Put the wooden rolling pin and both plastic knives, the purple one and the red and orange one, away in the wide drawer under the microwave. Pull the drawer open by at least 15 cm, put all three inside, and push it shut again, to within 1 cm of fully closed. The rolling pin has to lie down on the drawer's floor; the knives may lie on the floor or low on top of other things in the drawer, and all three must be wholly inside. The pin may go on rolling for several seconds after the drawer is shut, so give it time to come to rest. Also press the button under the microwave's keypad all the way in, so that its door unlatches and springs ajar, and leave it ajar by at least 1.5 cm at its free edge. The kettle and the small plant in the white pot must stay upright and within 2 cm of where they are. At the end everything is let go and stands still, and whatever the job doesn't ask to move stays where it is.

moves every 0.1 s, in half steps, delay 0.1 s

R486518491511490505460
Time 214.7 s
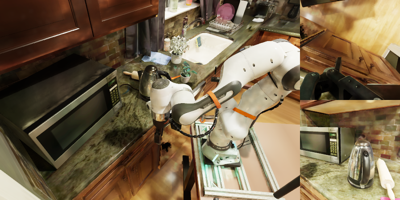C543 R513692384505600497472498404088e623584391

R470536481523478507460
R457552474532468512460
R450564468536466513460
R448568465538464513470
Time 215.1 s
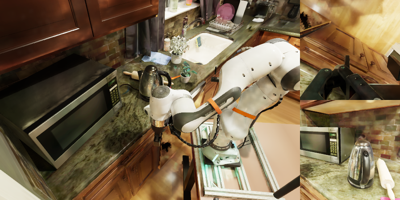C543 R509696382501600507483507402059e619583389

R446568467538464513480
R446566467536466513490
R441564470536466513500
R437562469536466513500
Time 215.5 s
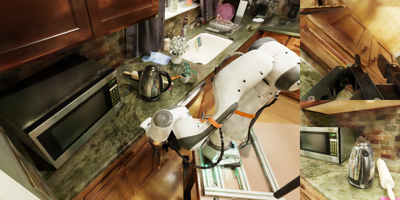C543 R503706377491596527501527404034e608581386

R434560466534466514500
R433560462532466514500
R433560462530466511500
R434558464530466511500
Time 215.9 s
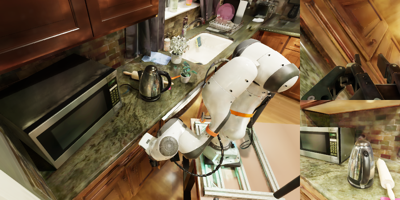C543 R496714373478587543516547413034e593581383

R435556469532468512500
R436554475534468512500
R436552475534468512500
R435552479534468512500
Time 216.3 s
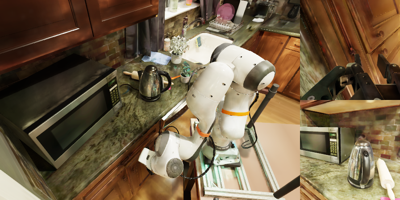C543 R489722370463577552529562427034e576584385

R435554481534468514500
R433554487532470514500
R438552494528474513500
R442546501524480510500
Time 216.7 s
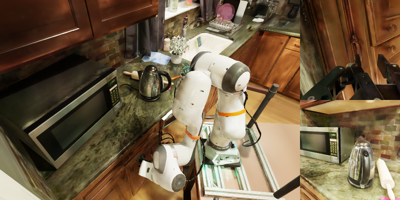C543 R482729368449565556536575445034e559590387

R454532502517486508500
R460522505514488509500
R464512506514488509500
R467508509514490509500
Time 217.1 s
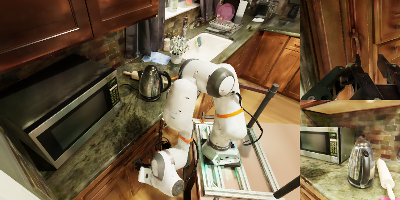C543 R477735369443559557539580455034e549596386

R469506509512490509500
R472506508512492509500
R471506510510492509500
R473506508510492509500
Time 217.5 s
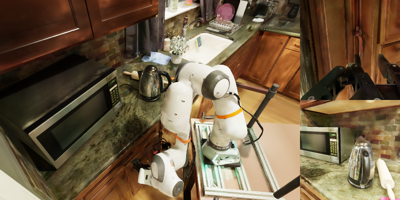C543 R474737370439555557540584462034e546598386

R476504507508492508500
R481500504506496508500
R483496502504498507500
R485494501503498507500
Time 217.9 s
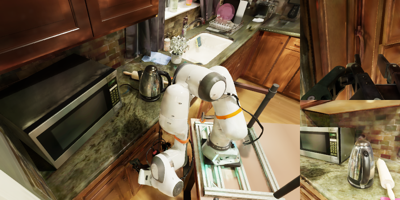C543 R472738371437553557540585466034e544600386

R486492499503498507500
R487494501503500507500
R487494501503500507500
R490496500
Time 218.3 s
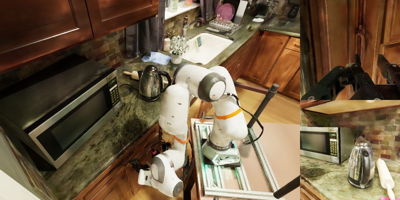C543 R472738371436551557539586467034e544600385

R494498499
hold
hold
hold
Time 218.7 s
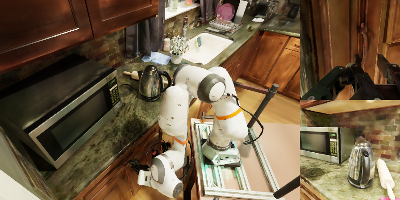C543 R471738371435550557537587467034e543601385

hold
R487510513
R477520521
R471526526
R476528523
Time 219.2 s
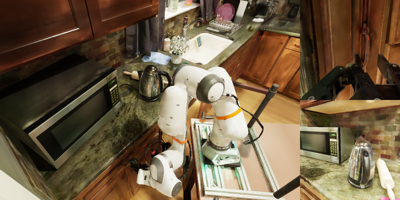C543 R469738373434549558537587468034e543602385

R479528518
R482524514
R485520513
R485518511
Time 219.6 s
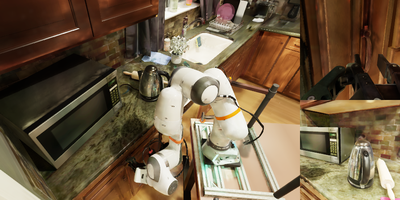C543 R465742376434548558536588468034e540604386

R487516511
R487516511
R489516512495500497500
R492514508495500497500
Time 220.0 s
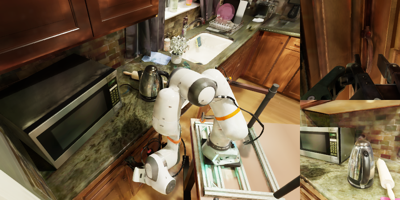C543 R463743378434548558536588469034e538606386

R497512503495500495500
R500510500495500495500
R500508498495500495500
R502506500495500495500
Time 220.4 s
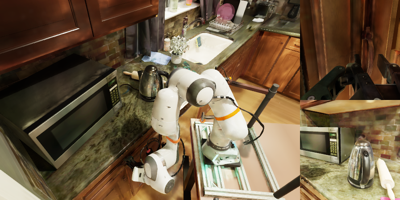C543 R462744379434548558536588469034e537607387

R502506500495500495500
R502506500495500495500
hold
hold
R500496500
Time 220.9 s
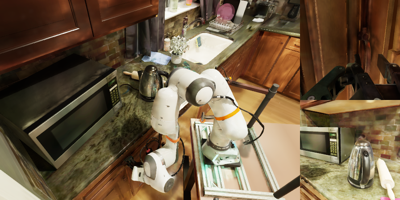C543 R463745379435550557537587466034e537607388

R498494500
R498494500
R498494500
R498494500
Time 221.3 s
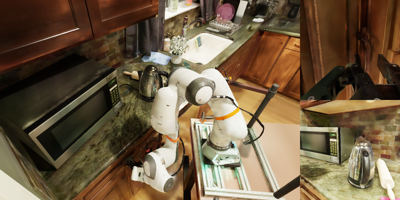C543 R463745379436551557538586466034e537607388

R500494500
R500494500
R500496500
R500496500
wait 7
R501498502502500500466
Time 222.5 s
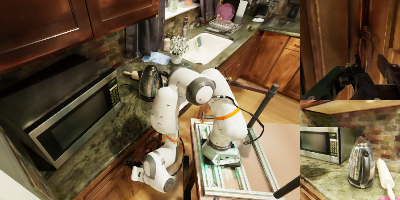C543 R462745378435551557538586467034e537606388

R501498502502500500466
R503500503502500500469
R503502503500500500479
R503502503500500500489
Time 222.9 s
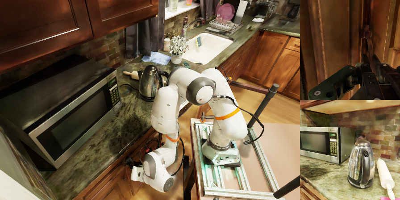C543 R462744378435551557538586467010e538606388

R503500505501502502491
R503500505501502502491
R503500505501502502491
R503500505
R503500505
R503500505
R503500505
R519500490
R535500475
R557500456
R579500436
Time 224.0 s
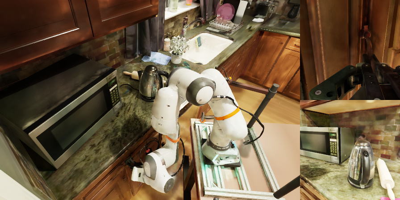C543 R463745378435550557538587467008e538606387

R583500433
R591500427
R594500423
R589500428
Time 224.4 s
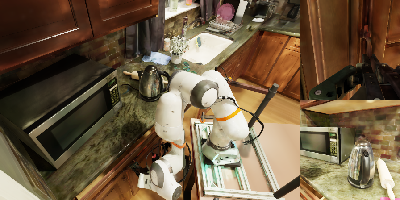C543 R471744370435548558537587468008e539606382

R591500427
R593498425
R589498428
R591498425
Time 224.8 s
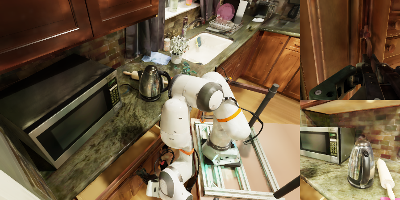C543 R482744361435549558537587468008e540606377

R594498423
R589498426
R591498425
R591498427
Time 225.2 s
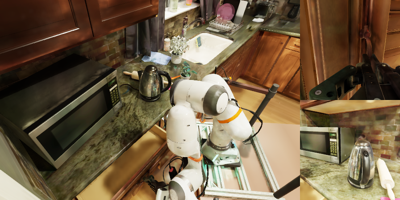C543 R492744352435549558537587468008e542607371

R586498430
R568498446
R560498452
R553498459
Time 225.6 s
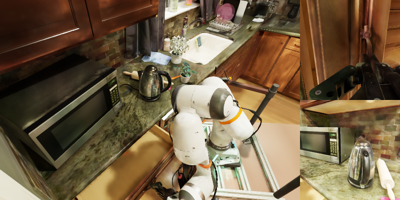C543 R501744344434549557537587468008e544607366

R550498462
R550498462
R547498464
R545498465
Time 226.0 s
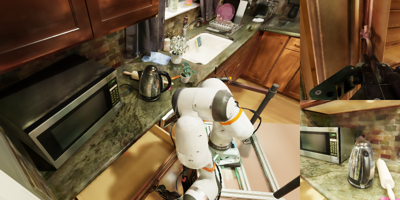C543 R505744340434549557537587468008e544608363

R542498469
R542498469
R542498471
R540498470
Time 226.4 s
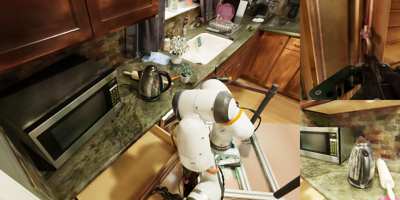C543 R507744338434549557537587468008e545609362

R535498475
R532498479
R529498480
R527498482
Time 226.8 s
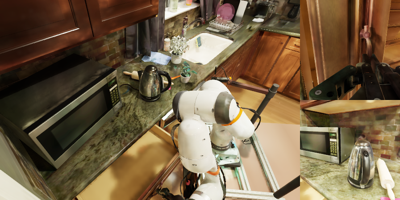C543 R509744337434549557537587468008e545609361

R527498482
R527498482
R527498482
R527498482
R527498482499504498528
R527498482499504498528
R527498482499502498527
R520504478497502497517
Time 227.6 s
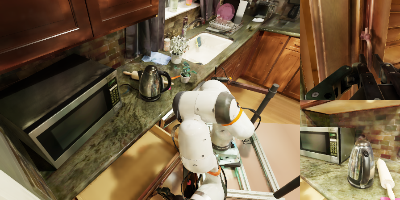C543 R510743337434548558536588468023e545609361

R512508484497502497508
R502508490
R497508493
R497508495
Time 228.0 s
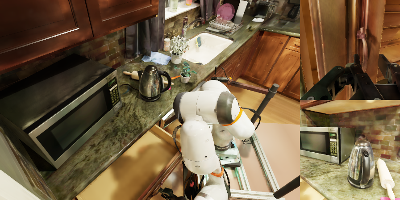C543 R512743335434549557537587468036e546609360

R499508498
R498508500
R498506501
R498502501
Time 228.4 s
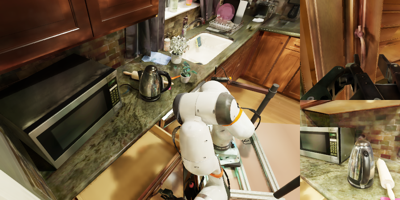C543 R512744335435550558537587467036e545609360

R509472504499502496500
R519442506498502491500
R526402522493504484500
R525366541492504480500
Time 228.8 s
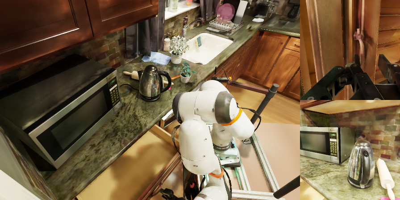C543 R514742335439552560538585465036e547607362

R519344568489504475500
R507374565493500484500
R505374577494498488500
R503412564499494496500
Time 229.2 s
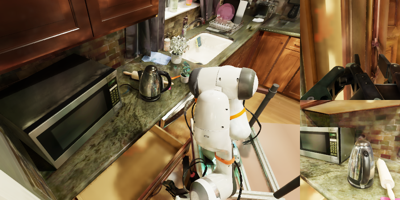C543 R518726339452563560547577457036e563591374

R508400574496498491500
R507382586495500486500
R506360600494504482514e810494543
R490378580493498494514
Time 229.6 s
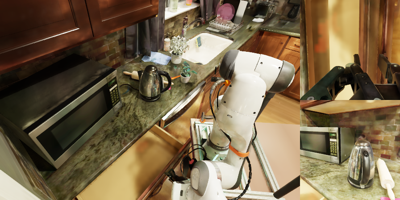C543 R521715348464570562554569453037e590583378

R488368577490498498511
R501378584490500491500
R509376603490504483500
R513376620488506479500
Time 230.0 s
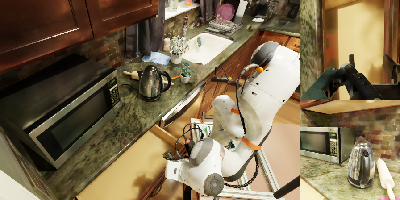C543 R520697359472575560557564448050e617583384

R518382627488506479500
R521406620488506483500
R524428608489504485500
R527444597489504487500
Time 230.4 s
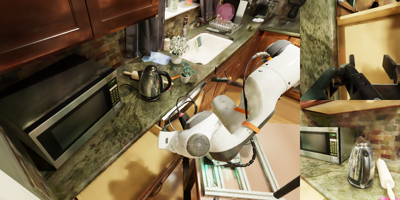C543 R520681377485580558560554441050e631587391

R523462571492500490500
R522466573492502492500
R523468577492502492500
R524464590492504492500
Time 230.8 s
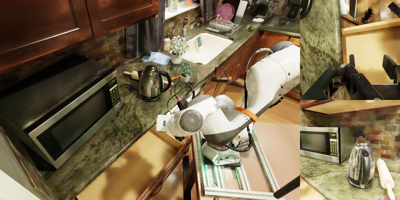C543 R523675388492584554561547436050e637590395

R521468577493502494500
R522470583493502496500
R523470587495502497500
R526468600495504497500
